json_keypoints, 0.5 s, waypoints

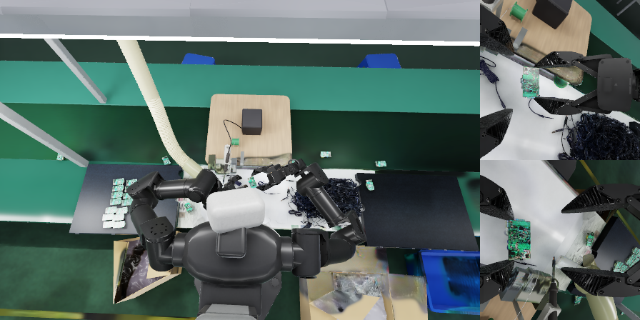R 351 -79 197, -5 69 -72, 84 41 34, 56. L 311 -30 238, 51 -47 -72, -85 -41 -34, 75. Camera -40 -34 1407, 38 3 -92, 4 -100 -1
{"right": {"points": [357.1, -162.4, 283.1, 319.4, -95.1, 183.6, 383.4, -63.7, 209.5]}, "left": {"points": [249.6, 26.6, 324.5, 270.8, -49.4, 222.3, 351.6, -10.4, 254.5]}}

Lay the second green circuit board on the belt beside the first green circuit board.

{"right": {"points": [485.3, -255.4, 262.9, 509.6, -167.2, 179.0, 566.8, -186.1, 199.9]}, "left": {"points": [249.9, 26.8, 324.2, 270.5, -49.2, 221.6, 352.2, -9.9, 254.2]}}
